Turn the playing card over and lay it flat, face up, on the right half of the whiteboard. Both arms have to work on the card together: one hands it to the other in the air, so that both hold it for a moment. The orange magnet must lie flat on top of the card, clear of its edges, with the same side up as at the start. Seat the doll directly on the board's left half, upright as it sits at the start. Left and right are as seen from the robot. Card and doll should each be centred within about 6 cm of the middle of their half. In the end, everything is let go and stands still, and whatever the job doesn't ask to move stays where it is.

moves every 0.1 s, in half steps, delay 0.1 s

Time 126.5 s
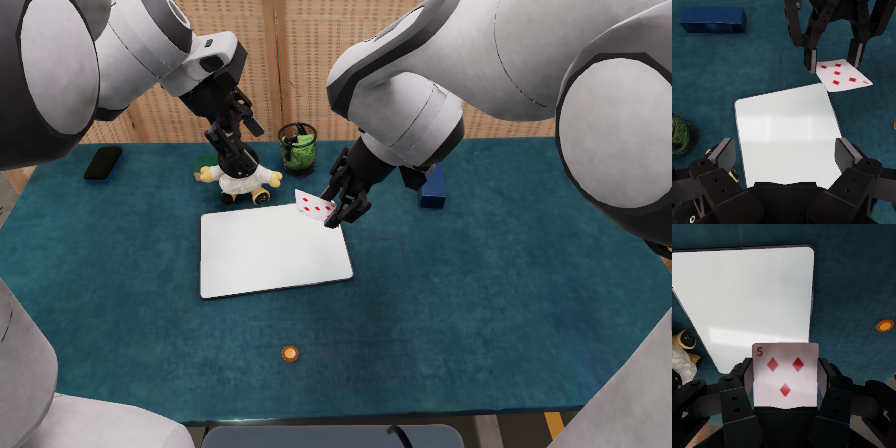C549 R501648389452587496513503401052e557529296 L470632408549587499497500400085e443528300

R503536532504498458490 L422520591504500544500
R502548540504498460490 L420520593504500542500
R498560550504498462490 L418518594504500540500
R495568558504498462490 L416516596504500540500
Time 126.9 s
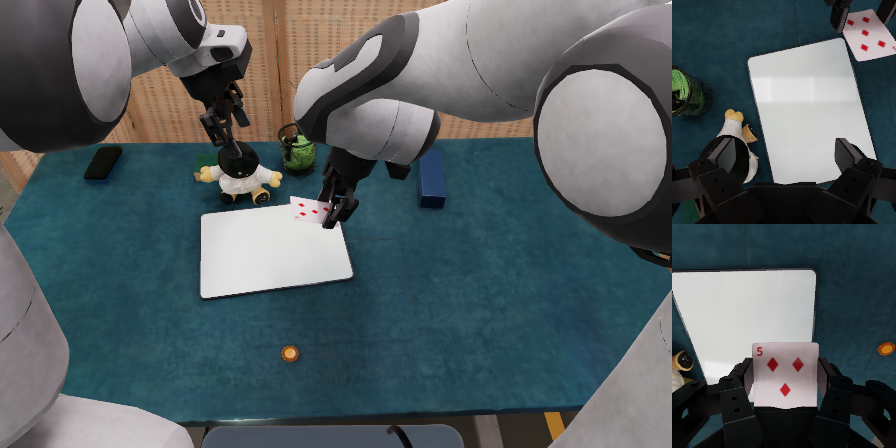C549 R500651390470595497516502401052e553530298 L461635418530595499496500400085e445531307

R491584566504498462490 L420512591504498538500
R489594574504498462490 L424510585502498534500
R489600578504498462490 L431508575503500530500
R493604574503498468490 L439504563503500526500
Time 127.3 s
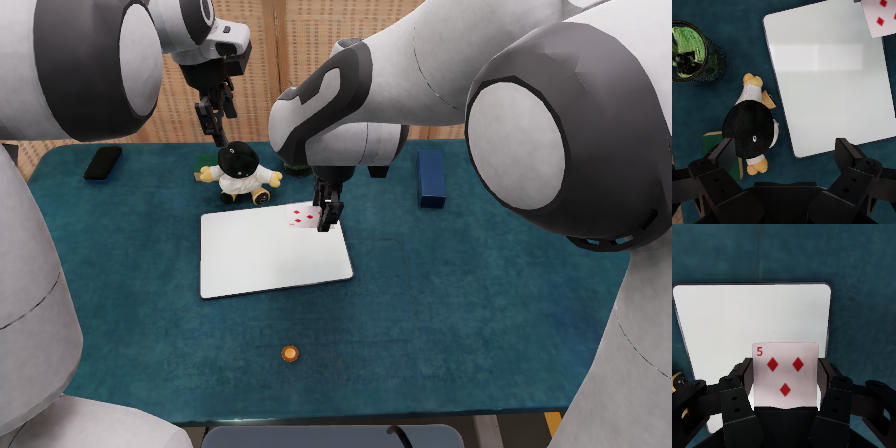C549 R498659395485599498517501401052e546534304 L453638428515599500496500400085e446536315

R497602566503498474490 L446500552501500522500
R501594558503500480490 L452496542501500518500
R506582552503500482490 L456494534499500516500
R510558542503500486490 L461490524499498514500
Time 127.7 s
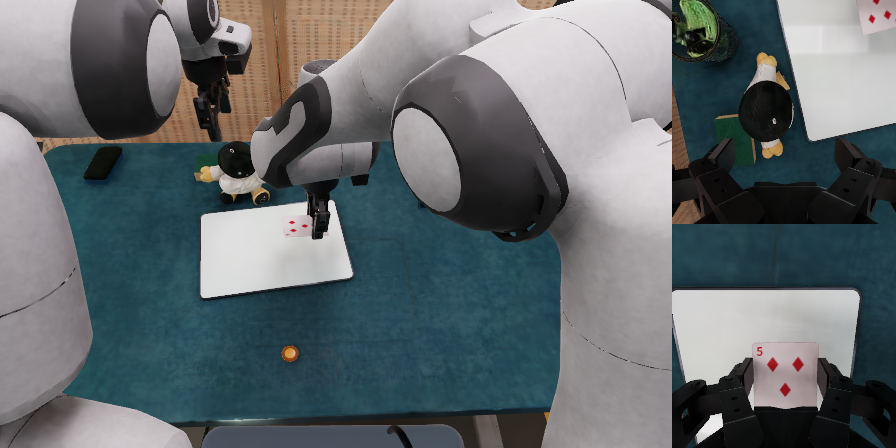C549 R495671401495600498517499402052e537542312 L449640434507600501495501400085e447539320

R510550535502498490490 L463490520499498512500
R513544529502498492490 L465490516499498512500
R513544525502498492490 L465490516500500510500
R513544523502498492490 L465490514500500510500
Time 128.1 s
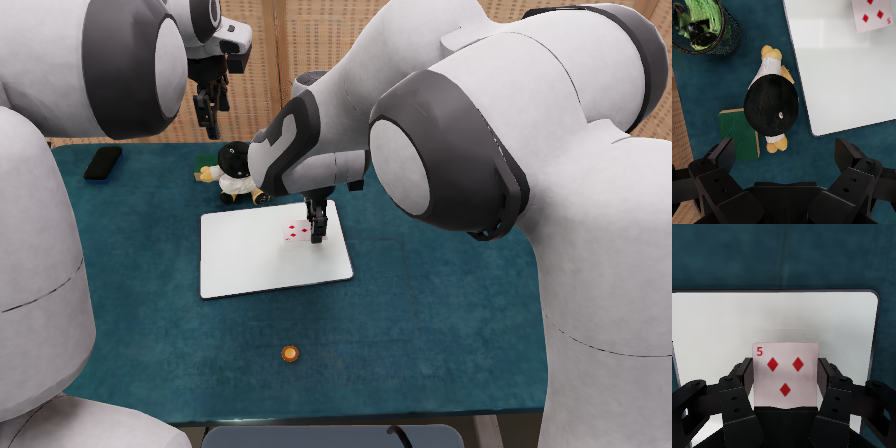C549 R495676403497600499517499402052e534545315 L447640436504600501496501400085e448540322

R513542523502498494490 L467488515500500510500
R511542521502498494490 L467488513500500510500
R509542520 L469488511500500508500
R509536518 L470488509500498508500
